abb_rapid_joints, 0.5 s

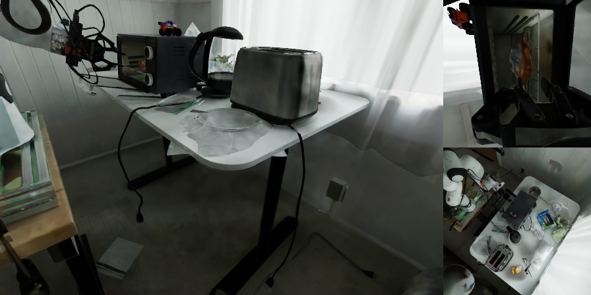R joints 34 13 28 -151 -108 109 70, 381 312 118, 94 -8 -33, -33 2 -94, 40. Camera 115 -648 236, 56 67 -49, 78 -63 2
MoveAbsJ [34.1,13.0,28.5,-150.6,-107.5,109.0,70.3], vmax, fine, tool0;
g_MoveTo 39.7;

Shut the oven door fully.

MoveAbsJ [37.5,0.7,34.6,-159.0,-97.9,116.5,68.8], vmax, fine, tool0;
g_MoveTo 34.1;
